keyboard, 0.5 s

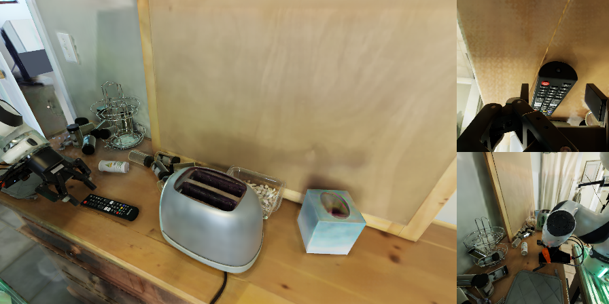R -405 507 475, 66 74 -17, 23 2 97, 62. Camera 548, 3 57 82, 100 -5 0

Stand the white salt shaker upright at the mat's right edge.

> a5 r15 w65 q4 l1 x7
